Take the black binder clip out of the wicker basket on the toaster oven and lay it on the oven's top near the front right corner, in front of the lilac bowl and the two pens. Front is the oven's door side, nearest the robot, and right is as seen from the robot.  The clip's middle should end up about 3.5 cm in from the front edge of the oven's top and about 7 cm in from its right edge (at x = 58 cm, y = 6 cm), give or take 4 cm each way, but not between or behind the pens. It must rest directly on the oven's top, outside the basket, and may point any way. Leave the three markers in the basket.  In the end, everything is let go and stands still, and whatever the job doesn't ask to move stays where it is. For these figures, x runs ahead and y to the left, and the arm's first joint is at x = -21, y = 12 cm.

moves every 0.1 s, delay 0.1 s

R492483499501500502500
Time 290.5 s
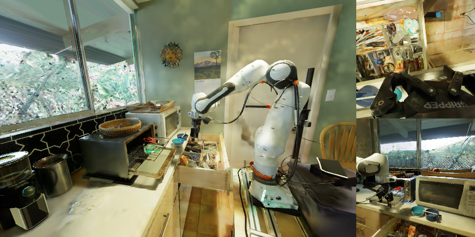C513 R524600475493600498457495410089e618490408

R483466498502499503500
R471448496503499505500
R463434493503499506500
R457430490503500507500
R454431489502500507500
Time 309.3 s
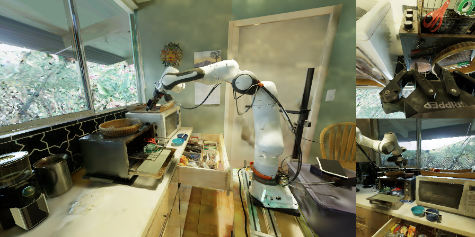C513 R438541487442580513477500403049e581498421

R496500500
R497500500
hold
hold
hold
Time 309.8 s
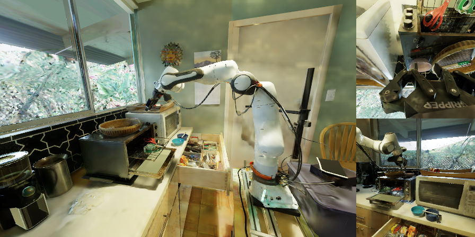C513 R437541487442581513477500403049e580498422

hold
hold
hold
hold
hold
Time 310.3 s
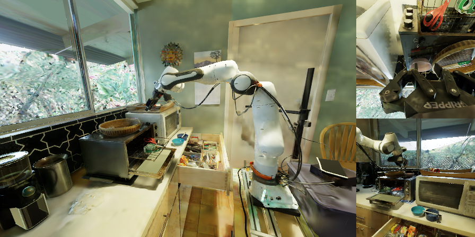C513 R437541487442580513477500403049e580498422

hold
hold
hold
hold
hold
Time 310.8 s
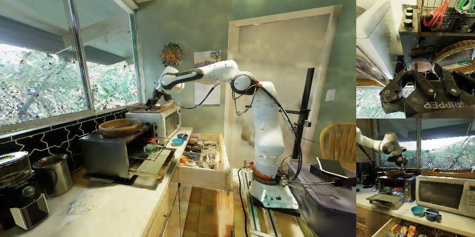C513 R437541487442580513477500403049e580498422

hold
hold
hold
hold
hold
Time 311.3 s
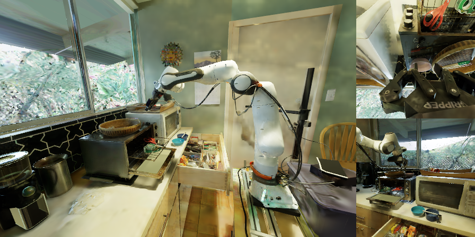C513 R437541487442580513477500403049e580498422

done
